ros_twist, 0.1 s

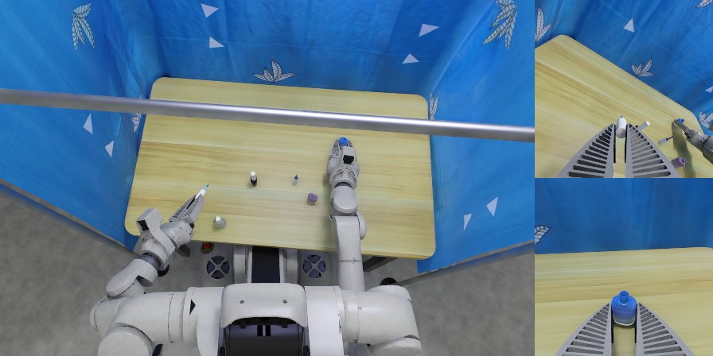R 570 -265 22, 84 -14 -52, -16 -99 0, 32. L 324 198 177, 79 -35 -50, -1 -83 56, 14. Camera -5 -8 1299, 33 0 -94, 0 -100 0

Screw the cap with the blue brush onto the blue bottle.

right_twist: {linear: {x: -0.011, y: 0.003, z: 0.119}, angular: {x: -0.02, y: 0.07, z: 0.08}}
right_gripper: {position: 0.000}
left_twist: {linear: {x: -0.041, y: -0.127, z: -0.070}, angular: {x: -0.65, y: -0.01, z: -0.08}}
left_gripper: {position: 0.000}
